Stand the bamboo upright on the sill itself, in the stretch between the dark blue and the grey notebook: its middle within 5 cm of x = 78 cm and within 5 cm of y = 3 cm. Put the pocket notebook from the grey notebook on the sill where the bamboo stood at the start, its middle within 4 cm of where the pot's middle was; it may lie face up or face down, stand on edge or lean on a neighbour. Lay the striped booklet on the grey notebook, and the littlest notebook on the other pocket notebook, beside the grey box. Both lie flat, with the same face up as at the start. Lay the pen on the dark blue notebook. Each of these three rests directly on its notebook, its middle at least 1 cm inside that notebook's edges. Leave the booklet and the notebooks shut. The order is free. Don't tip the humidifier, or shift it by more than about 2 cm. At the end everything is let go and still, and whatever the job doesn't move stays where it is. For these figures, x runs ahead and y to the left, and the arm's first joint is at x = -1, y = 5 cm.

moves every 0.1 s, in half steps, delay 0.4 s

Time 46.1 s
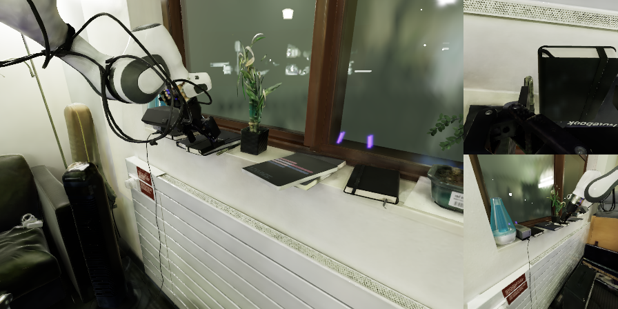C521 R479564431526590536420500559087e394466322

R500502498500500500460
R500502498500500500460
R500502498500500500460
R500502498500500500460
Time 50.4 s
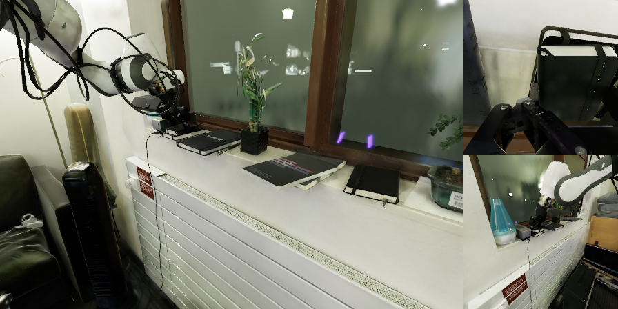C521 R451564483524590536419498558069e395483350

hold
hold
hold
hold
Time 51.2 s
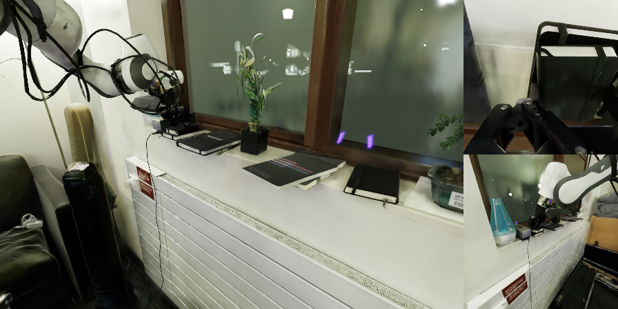C521 R452564484526590536420499559069e394483351

R500498498500500500511
R494470488
R486446480
R491428456500500500495
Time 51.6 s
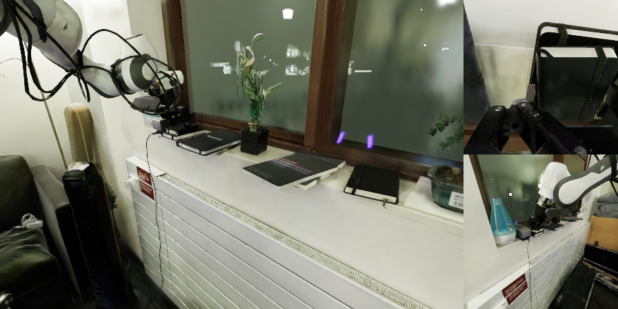C521 R451565484526590536420499559087e394483351

R493418434498500500495
R520428388496500502480
R540440353494500502484
R562460325492498502471
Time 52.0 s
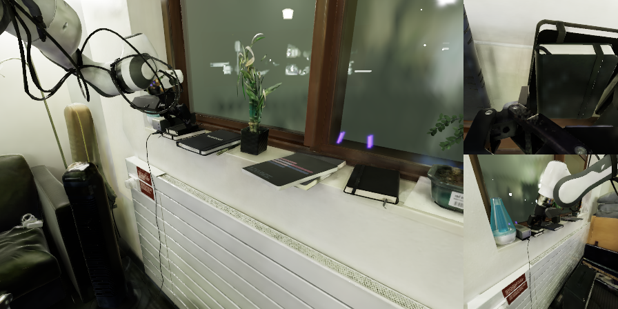C521 R451559484527589538420499559084e394481349

R573472313494496504482
R572488321496494504476
R566500333500494504483
R566516345502494504485
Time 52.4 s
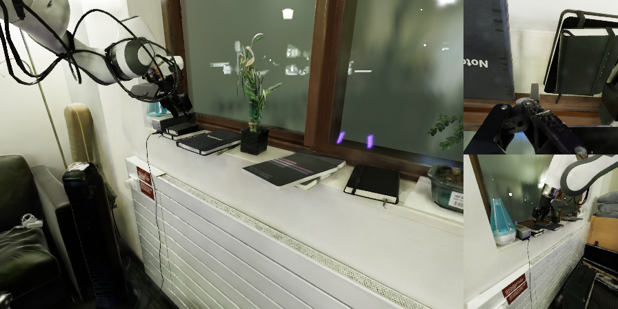C521 R461550469528589536421500561062e393474339

R568526351502492504492
R568530361502492504487
R568528371502492504493
R547518401504494502493
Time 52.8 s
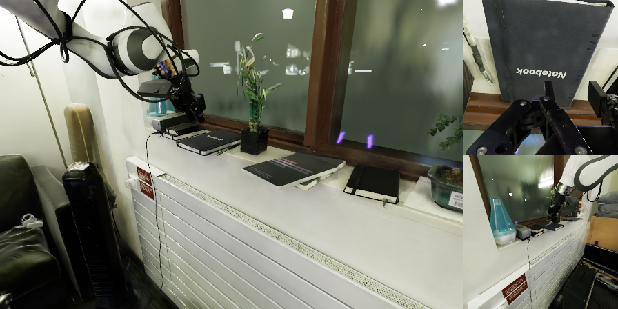C521 R476551446528589534421501562036e395468328

R529510426504494502500
R503500458504494502500
R488494478504494502500
R482490490504494502500
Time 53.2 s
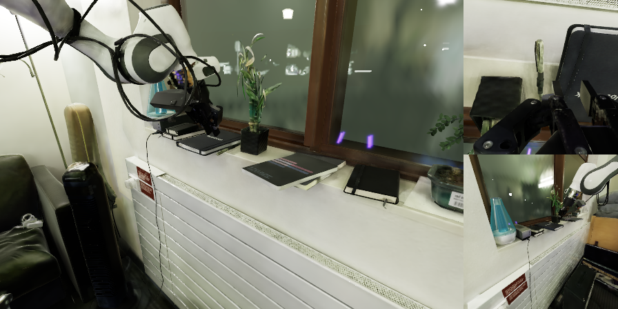C521 R489556429527590534421501561025e396466322

R482490492504494502500
R482490492504494502500
R482490492504494502500
R484490492
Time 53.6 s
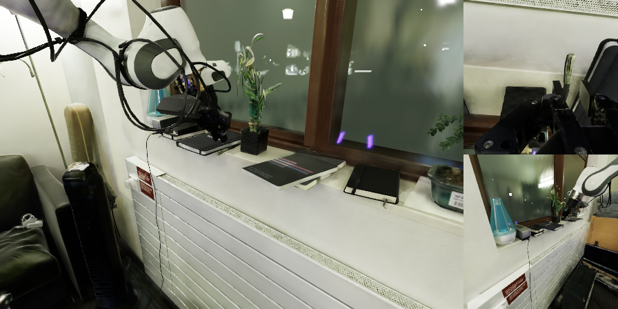C521 R491557426527590534421501561024e396466321

R488492494
R494496496
hold
R504502500
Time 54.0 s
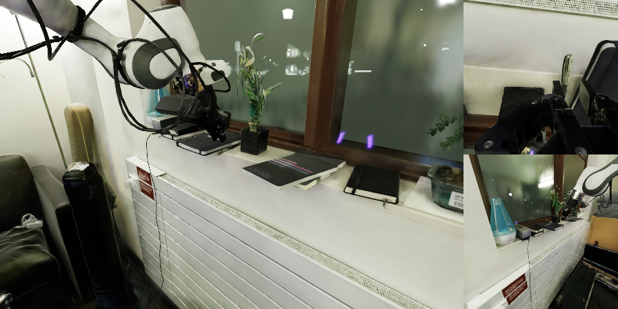C521 R489556425526590535420500559024e396465320

R504504502
R504502504
R504502504
R504502504
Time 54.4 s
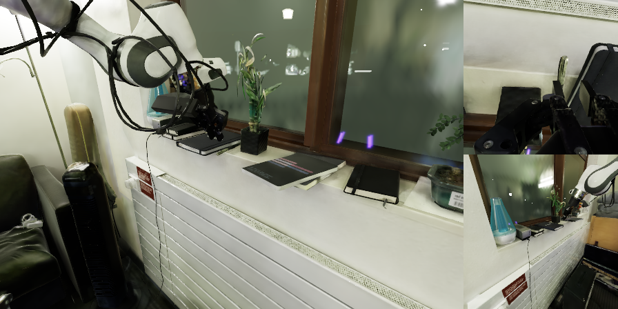C521 R488555424525590536419499559024e395464318

R504502504
R504502504
R504502504
R504502504
R504502504
R504500504
R504500504
R504498502
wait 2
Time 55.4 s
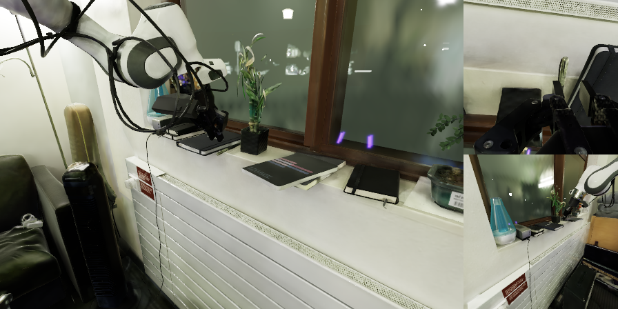C521 R488556424525590536419499559024e395465318

hold
hold
hold
R506520506
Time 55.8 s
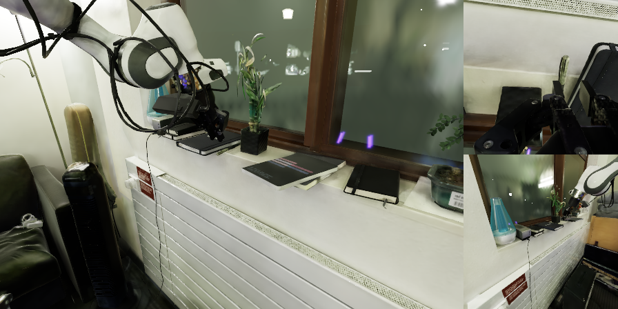C521 R489556425526590536419499559024e395465319

R512538514500498500500
R516552520
R520558524
R520554524
R518544522
R516534520
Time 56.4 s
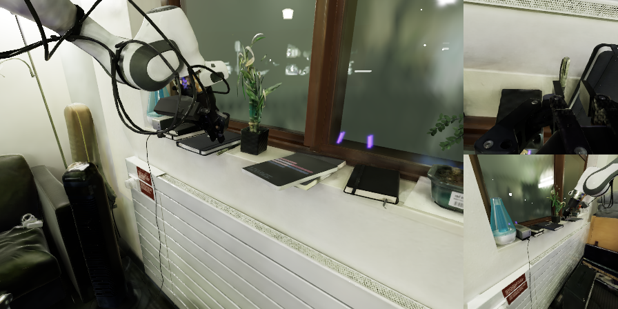C521 R490560426525590536419499559024e397466322

R512526518
R508514514
R504506508
R502500506
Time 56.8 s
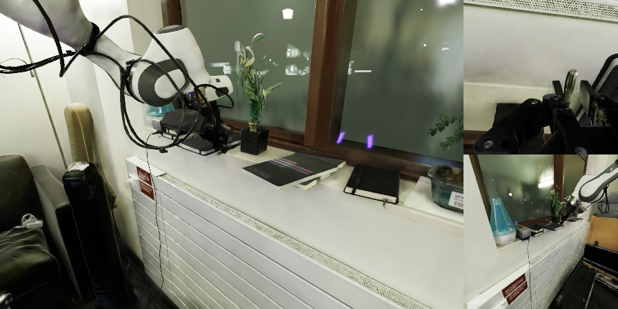C521 R492567428525590536419499559024e399468326

R502496504
R500496502
hold
R498498502500498498476
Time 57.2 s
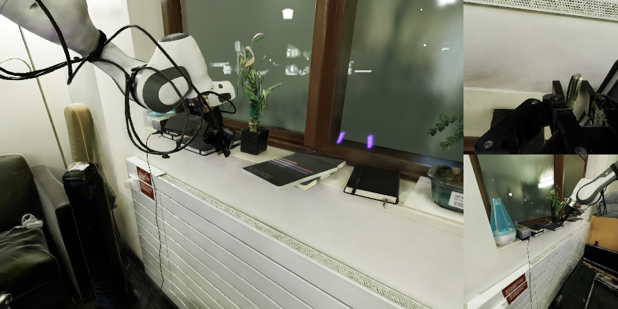C521 R493569429525590536419499559024e401470328

R498500500500498500476
R498500500500498500479
R500500498500500500490
R500500498500500500491
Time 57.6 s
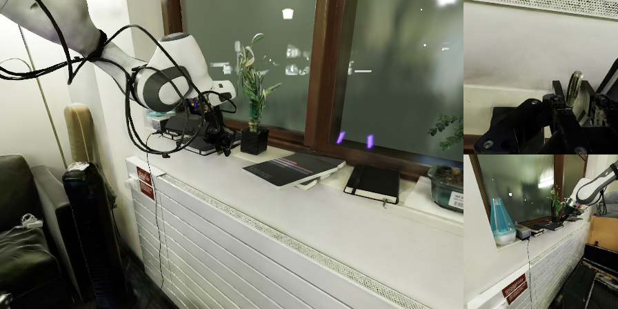C521 R493569430525590536419499558021e401470328

R500500498500500500491
R498500500500500500491
R498476500
R498452500
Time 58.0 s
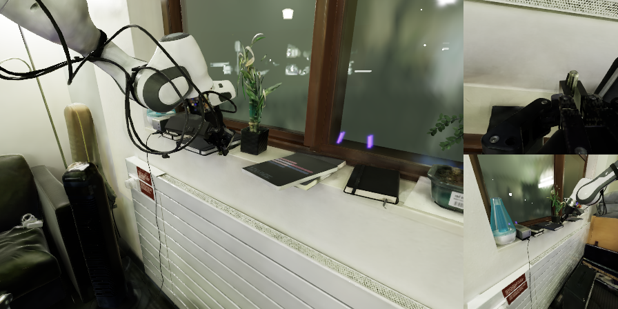C521 R493569430525590537418499558009e401469328

R492432506
R484418508
R462426527
R443438547494502504491
R431466565494502504491
R427486573494502504491
R439510563494504502491
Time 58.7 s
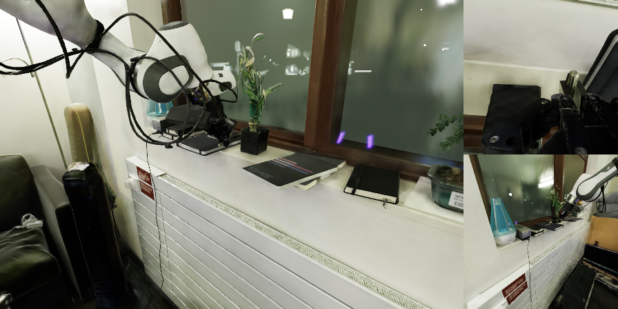C521 R493559433526588539418499557009e399469327

R453528555492504502491
R476540532492504500491
R494546516492504500491
R506542504494504498491
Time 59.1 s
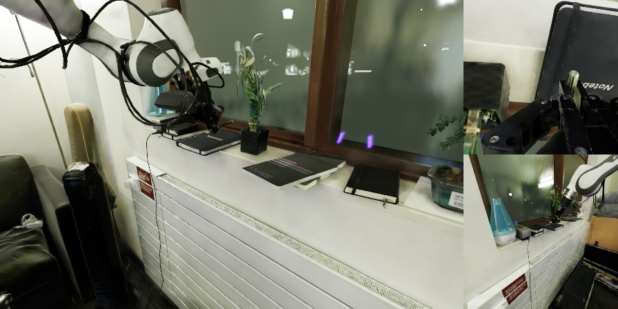C521 R481555445524588540417498556009e397469328

R510536502496506498491
R510522502
R508512500
R506502500
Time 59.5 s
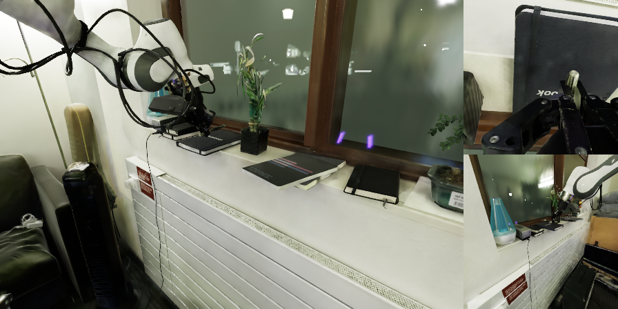C521 R478561448523590538417498556009e397470331

R506498500
R506498500
R506498500
R506498498
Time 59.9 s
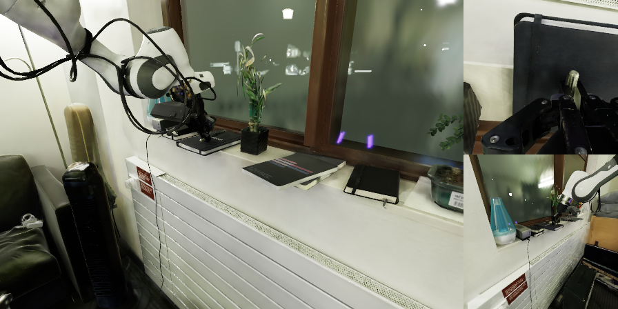C521 R478564448523590537418498557009e398471333

R504500498
hold
hold
hold
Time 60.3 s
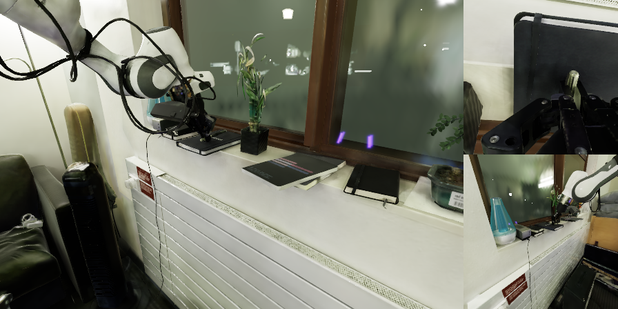C521 R479563448524590537418499558009e398471333

hold
hold
hold
hold
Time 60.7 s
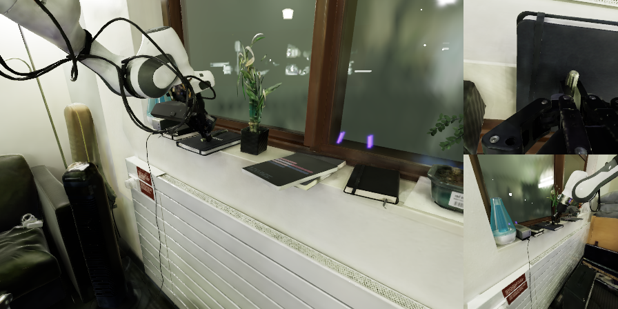C521 R479563448525590536419499558009e398471333

hold
R500498500500498500517
R500498502500498500517
R500498500500498500516
R500498500500498500507
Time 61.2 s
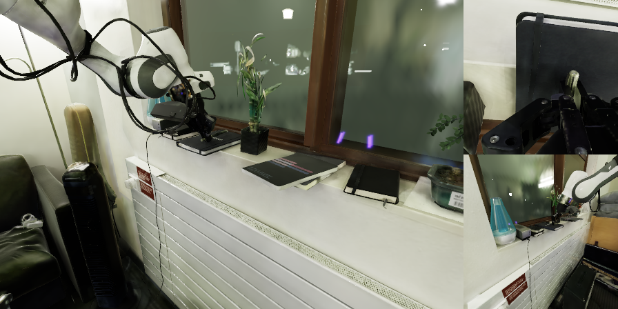C521 R479564448525590536419499558009e398471333

R492476488500498500518
R484452478500498500518
R465426456500498500534
R445406433498500502525
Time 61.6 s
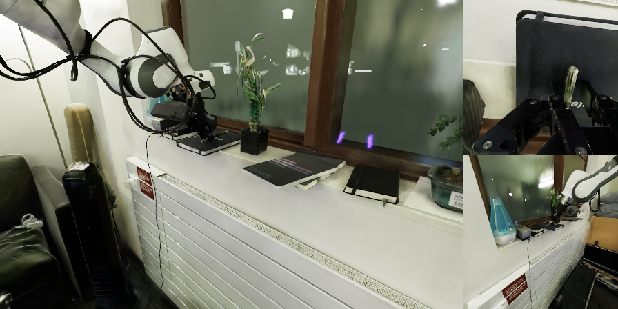C521 R479563448525590536419499558026e398471333

R415402405498500504533
R394404383496502506523
R398424385496502506521
R407444395496500506511
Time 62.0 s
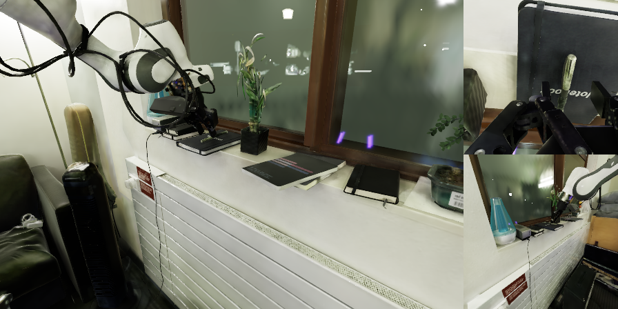C521 R478556448527589538418500557057e396469328

R433472423498500504505
R455494445
R471506464
R478510476
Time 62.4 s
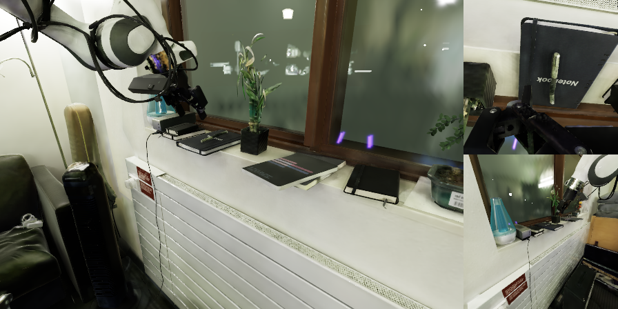C521 R468542436527589538418500557088e390463315

R482506482
R482502484
R484500486
R488496488
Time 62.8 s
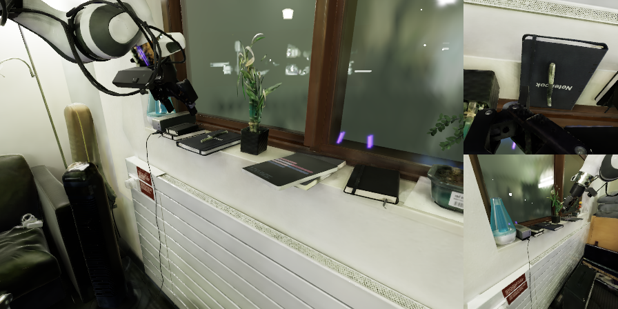C521 R464541432526589538418500557088e387461308

R494496490
R498498494
hold
hold
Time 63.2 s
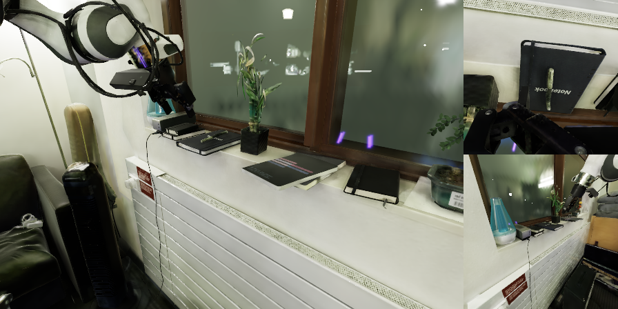C521 R462541431526589537418499557088e386461307

R504502502
R504502502
R504502502
R504502502
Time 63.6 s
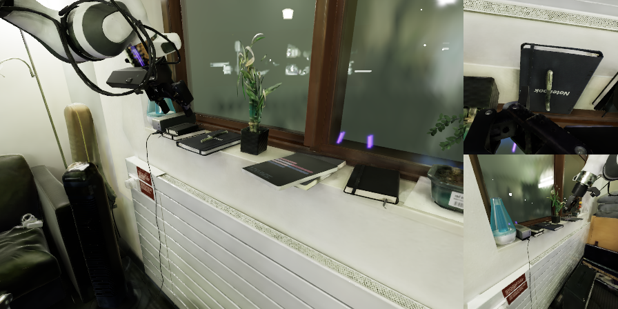C521 R462541429525589537418499557088e386461305

R504502504
R502502504
R502502504
R502502504
R502502504
R504500504
R504498504
R504498504
R502496504
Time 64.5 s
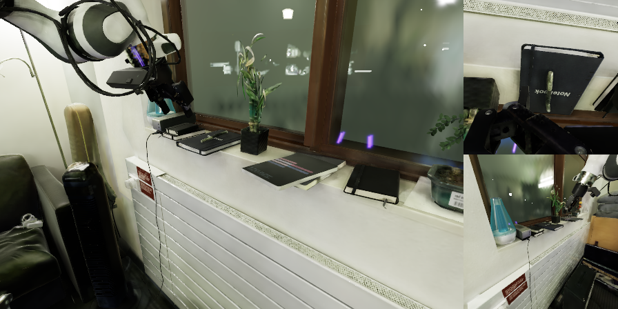C521 R462541429525590537418499558088e386461306

R502496504
hold
hold
hold
hold
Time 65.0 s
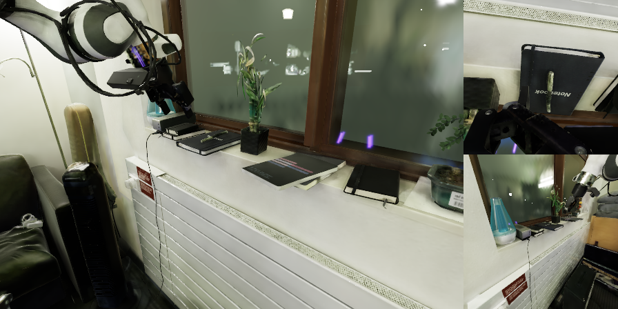C521 R462541430525589537418499558088e386461306

hold
hold
hold
hold
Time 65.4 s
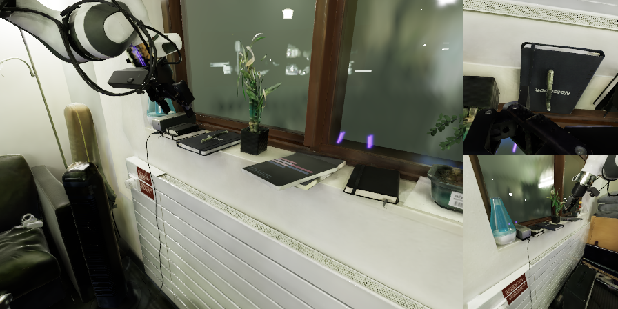C521 R462541430525589537418499558088e386461306

hold
hold
hold
hold
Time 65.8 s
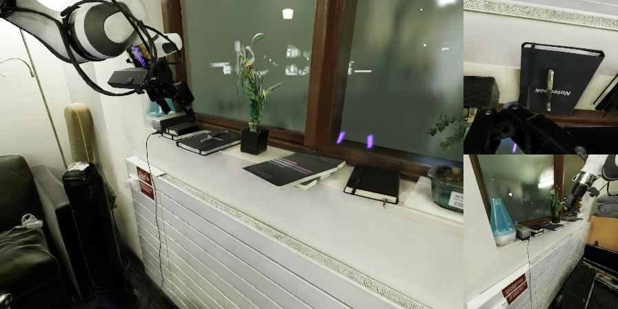C521 R462541430525589537418499558088e386461306

hold
hold
hold
hold
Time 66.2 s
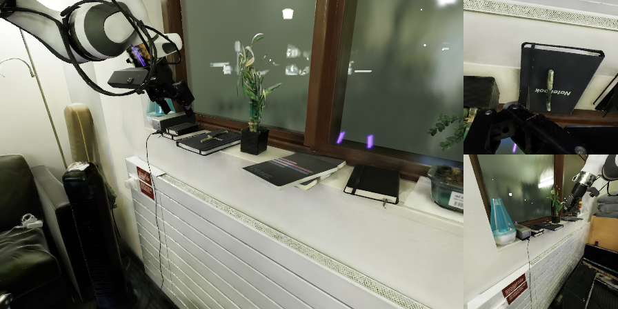C521 R462541430525589537418499558088e386461306

done
